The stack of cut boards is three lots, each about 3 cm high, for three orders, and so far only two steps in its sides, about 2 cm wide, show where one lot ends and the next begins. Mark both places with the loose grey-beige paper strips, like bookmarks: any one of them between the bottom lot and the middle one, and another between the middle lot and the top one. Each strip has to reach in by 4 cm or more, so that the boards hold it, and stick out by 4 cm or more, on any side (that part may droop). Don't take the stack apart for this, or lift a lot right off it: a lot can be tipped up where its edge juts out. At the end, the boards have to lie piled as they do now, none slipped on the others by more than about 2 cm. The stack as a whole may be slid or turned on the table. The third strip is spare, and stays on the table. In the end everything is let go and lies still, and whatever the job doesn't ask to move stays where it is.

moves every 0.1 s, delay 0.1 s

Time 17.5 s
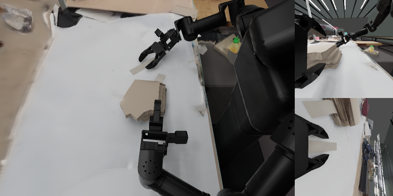C557 R492722448427543446441500581062e616663482 L513699371509531595497595470095e561671265

R500504501 L502502509
R500501500 L502501506
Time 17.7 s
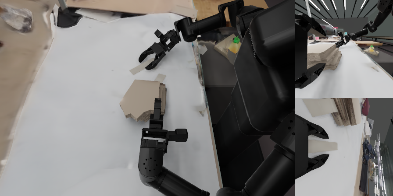C557 R492722448427542446441500581062e616663482 L513699372509531595497595470095e561672265

R500501500500500500460 L502501503
R500501500500500500460 L502501502
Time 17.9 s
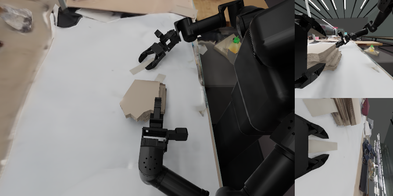C557 R492722448427542446441500581054e616663482 L513700373509531595497595469095e561672266

R501502500500500500460 L501501502
R502503501500501499461 L501500501
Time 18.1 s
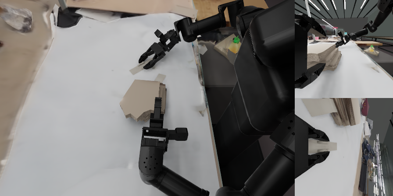C557 R491722448427542446441500580040e616664482 L513700373509531595497595469095e561672266

R502503501500501499461
R502503501500500499461
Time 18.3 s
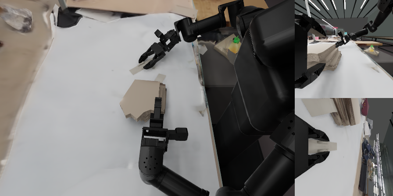C557 R491722448426542446441500581040e616664482 L513700373509531595497595469095e561672266

R501503500
R501503500
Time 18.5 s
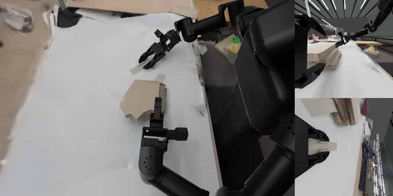C557 R491722448427542446441500581040e616664482 L513700373509531595497595469095e561672266

R501503500
R501503501
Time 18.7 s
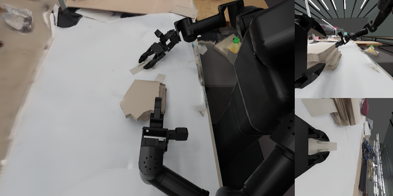C557 R491722448427542446441500581040e616663482 L513700373509531595497595469095e561672266

R501503501
R501502500
R501502500
R501502501
R501503501
R501491500 L500498501
R501480500 L500496501
R514461493499490502490 L500491501
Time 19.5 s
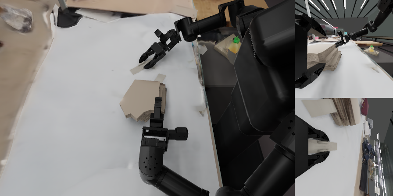C557 R493720449427543447442502581040e617661483 L513700373509531595497595469095e561672266

R525446485496481506490 L499487500
R540455478494472507490 L497486499
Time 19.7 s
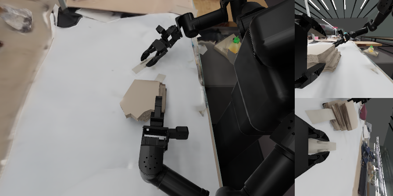C557 R498710445434539436431502572040e619656485 L514698374510531595498595469095e561671266

R552468472492465508490 L497485499
R543482473493470507490e498512495 L496485499
